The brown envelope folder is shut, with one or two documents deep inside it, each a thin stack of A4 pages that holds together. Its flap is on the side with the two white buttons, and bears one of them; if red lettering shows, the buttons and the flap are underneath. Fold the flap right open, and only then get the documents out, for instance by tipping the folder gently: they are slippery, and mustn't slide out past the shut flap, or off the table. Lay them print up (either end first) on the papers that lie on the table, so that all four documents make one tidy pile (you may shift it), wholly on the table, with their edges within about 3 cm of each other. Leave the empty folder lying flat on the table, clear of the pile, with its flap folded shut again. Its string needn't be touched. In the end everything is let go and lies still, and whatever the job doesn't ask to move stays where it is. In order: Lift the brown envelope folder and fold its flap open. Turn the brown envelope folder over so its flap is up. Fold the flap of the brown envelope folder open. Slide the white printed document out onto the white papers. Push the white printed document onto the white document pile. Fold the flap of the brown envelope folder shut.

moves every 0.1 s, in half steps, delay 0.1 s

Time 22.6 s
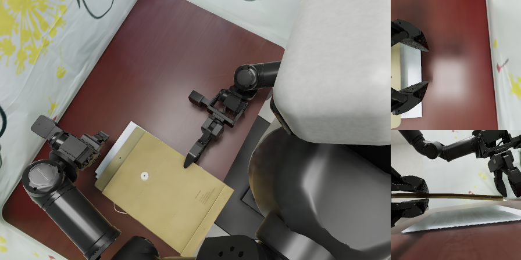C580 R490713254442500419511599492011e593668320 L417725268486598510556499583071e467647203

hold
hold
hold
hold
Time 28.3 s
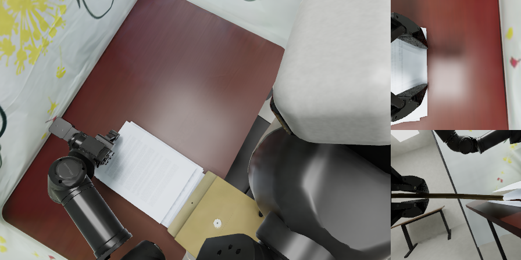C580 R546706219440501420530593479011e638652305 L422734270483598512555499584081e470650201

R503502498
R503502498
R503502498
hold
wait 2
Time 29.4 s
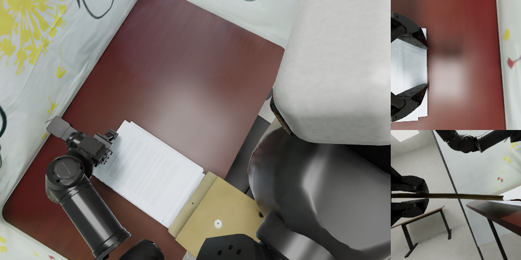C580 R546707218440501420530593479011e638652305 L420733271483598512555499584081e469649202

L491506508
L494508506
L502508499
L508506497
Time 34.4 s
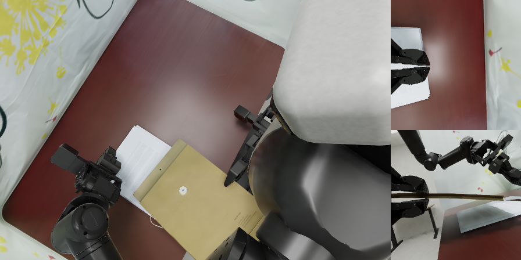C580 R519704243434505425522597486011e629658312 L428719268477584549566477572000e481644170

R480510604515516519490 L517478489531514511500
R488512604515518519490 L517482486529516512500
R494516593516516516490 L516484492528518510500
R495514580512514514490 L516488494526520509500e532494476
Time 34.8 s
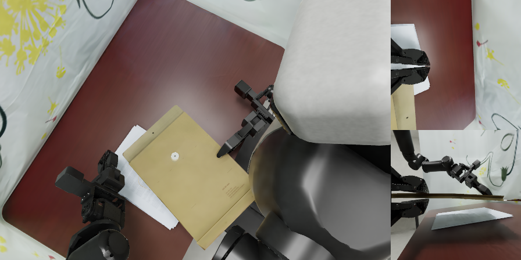C580 R515706266424502435506600496011e630656316 L431712267478566572577466554000e489637157

R496508555507508510490 L511492498524522511500e524504489
R498506537506504506490 L508496502522524512500
R498502518 L509502506519526511500
R498500508 L512508511517528511500
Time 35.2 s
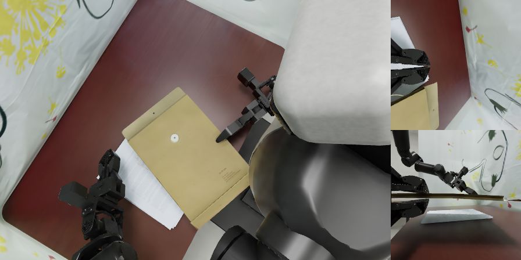C580 R514707274421501438501600500011e631655318 L433710268486552584587466535000e492637155

L506510516512530511500
L503512519511532512500
L502512525509532513500
L503516527506532513500
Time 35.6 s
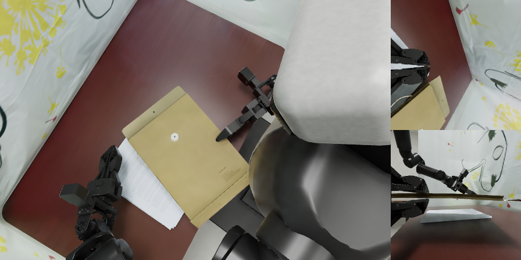C580 R514707274421501438501600500011e631655318 L435711272503543590595472510000e489642161

L503518529503534512500
L498518530503532512500
L499518532503532515500
L501520533500534514500
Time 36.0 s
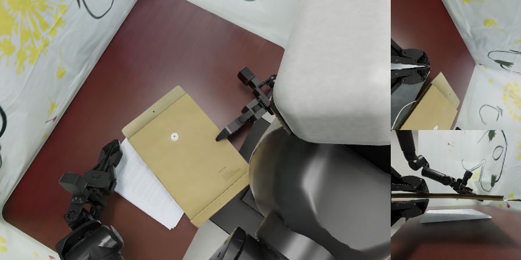C580 R514707274421501438501600500011e631655318 L437715278523542588597483483000e483648173

L502520535502534513500
L497518535502534513500
L501522533500534514500
L497518535500532514500
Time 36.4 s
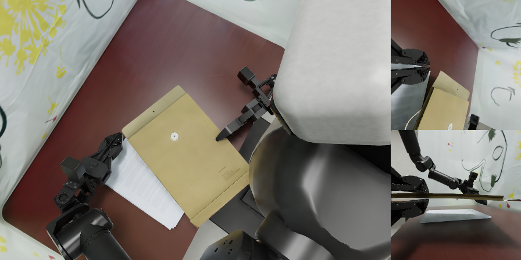C580 R514707274421501438501600500011e631655318 L438719284541545580590493458000e476651189

L499518532501528512500
L499514527502526511500
L499512520500518507500
L496508515498510504500
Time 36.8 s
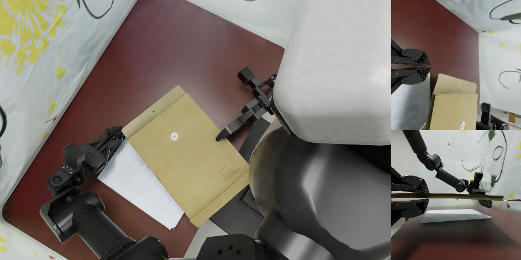C580 R514707274421501438501600500011e631655318 L438722289551548572581500442000e471651204

L512498514
L525490517
L537474516
L538462518
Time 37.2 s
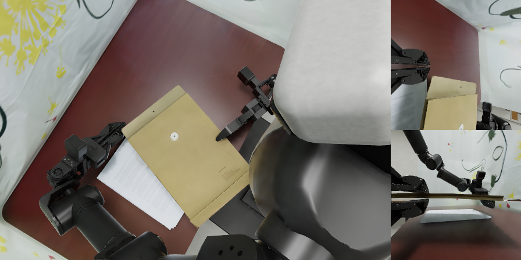C580 R514707274421501438501600500011e631655318 L441720291552549570581500441000e471651204

L525446512e516504448
L515436504e511498455
L517438496
L529444490
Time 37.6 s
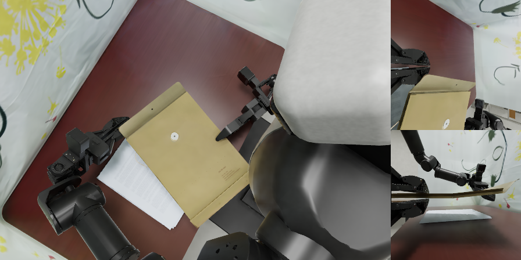C580 R514707274421501438501600500011e631655318 L446708293552549570580500441000e474651192

L542466472
L543480457
L537496444
L532500440
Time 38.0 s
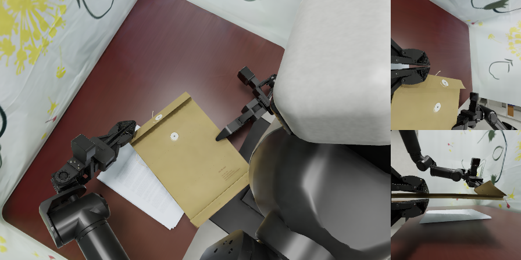C580 R514707274421501438501600500011e631655318 L454703286552549570580500440000e477648180

L518508452
L506514462
L500512478
L496510483
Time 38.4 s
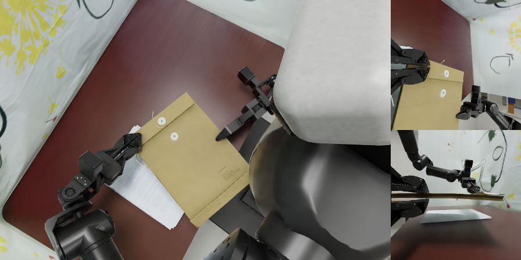C580 R514707274421501438501600500011e631655318 L457705279552549570580500440000e479646174

L497504492
L498502497
hold
hold
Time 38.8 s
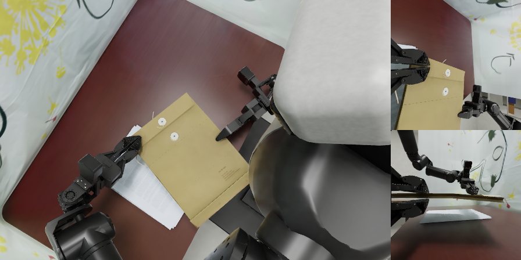C580 R514707274421501438501600500011e631655318 L456705277552549570580500440000e479645173

L494484502
L489466505
R509500521501512497490 L477444508
R517500539501524494490 L471432507
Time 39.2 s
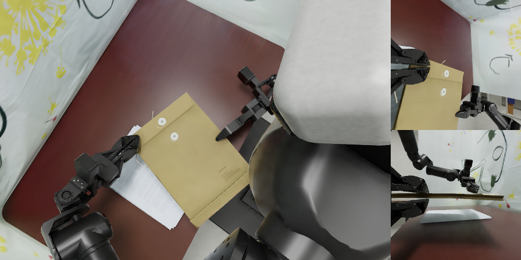C580 R514707275420501440500600500011e632654318 L455701278553549570580499440000e478644172

R532500558502534489490 L465436502
R537498574503542486490 L465446497
R542500580503544486490 L473464496
R542500578503544486490 L482476498
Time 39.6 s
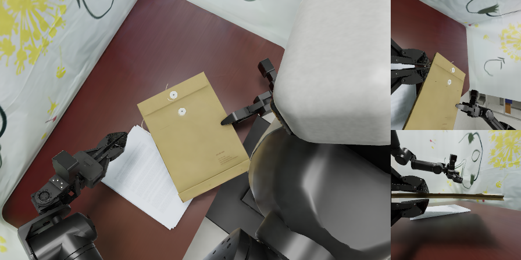C580 R520707291407509466509600502011e644645310 L448689278552549570580500440000e474640172

R538504578501544487490 L492490498
R534510580501544487490 L496496501
R528518578502538489490
R522522569502532492490
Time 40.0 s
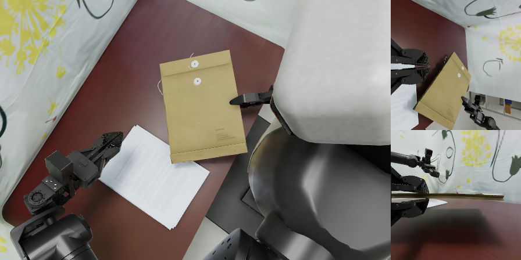C580 R526708308402518495518598499011e650638299 L447688277552549570580500440000e474639172

R514530568502528492490e492504455
R512538564502526492490e486512461
R508534559501524494490
R507530553501520494490
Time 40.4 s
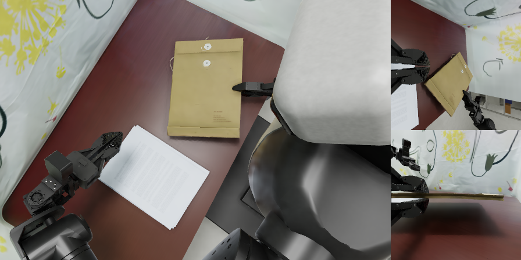C580 R529715321403522513522597497011e649638292 L447688277552549570580500440000e474639172

R504522536501514497490
R504514524501510497490
R501506512e500502507
R499502506e502500511
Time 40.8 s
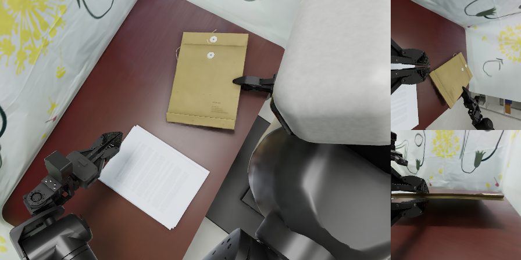C580 R530718326405525521524597496011e647640291 L447688277552549570580500440000e474639172

hold
hold
hold
hold
R500506500498500489535
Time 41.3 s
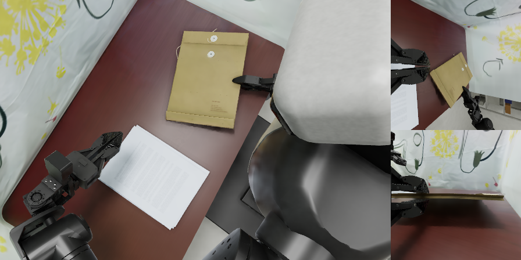C580 R529718326405525520524597496011e648640291 L447688277552549570580500440000e474639172

R498512501497500481535
R497514499494500470529
R497520502493500461513
R494516502493500461500
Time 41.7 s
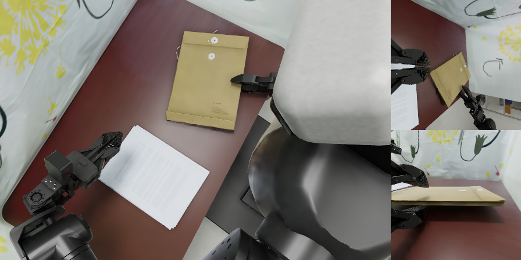C580 R529722326412543519542590492043e649638291 L447688277552549570580500440000e474639172

R492514503494500463500
R504510499496500472500e502502513
R513504498497500478500e507494514
R533504492498498487500
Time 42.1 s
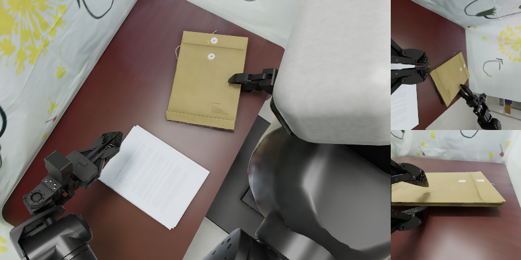C580 R530726326425564517564576489045e649638293 L447688277552549570580500440000e474639172

R541496490
R554480491
R554458491
R545446492
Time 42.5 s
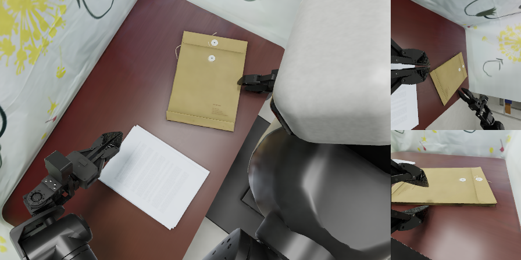C580 R538723324427567516566574489045e654631293 L447688277552549570580500440000e474639172

R541446492
R528460496
R519474497
R509488499
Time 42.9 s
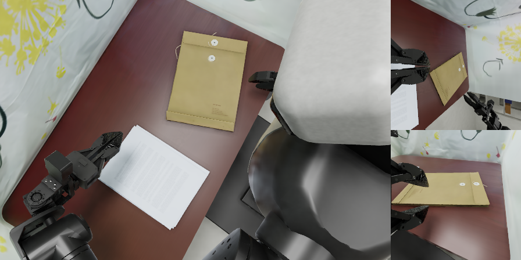C580 R545714323428567516566574489045e659619293 L447688277552549570580500440000e474639172

R503496501
hold
hold
hold
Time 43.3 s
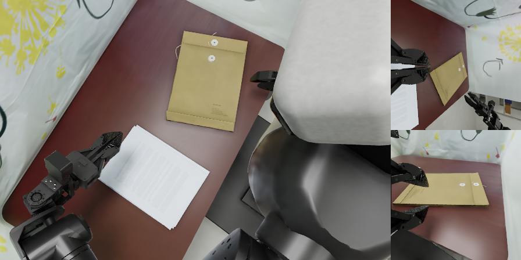C580 R546713323428567516566574489045e660618293 L447688277552549570580500440000e474639172

hold
hold
hold
hold
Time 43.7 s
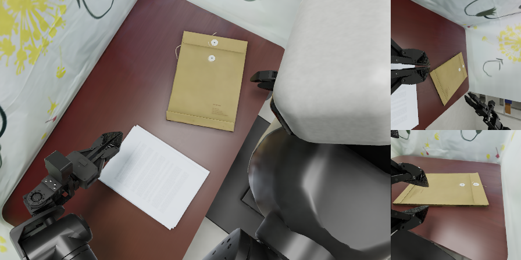C580 R546713323428567516566574489045e660617293 L447688277552549570580500440000e474639172

hold
hold
hold
hold
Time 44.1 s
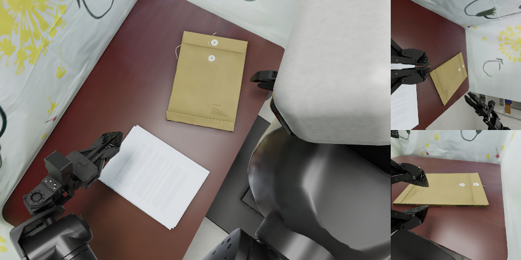C580 R546713323428567516566574489045e660617293 L447688277552549570580500440000e474639172

hold
hold
hold
hold
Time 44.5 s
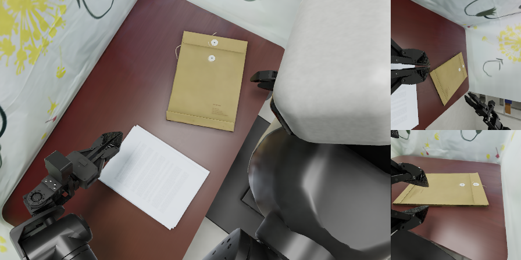C580 R546713323428567516566574489045e660617293 L447688277552549570580500440000e474639172

done
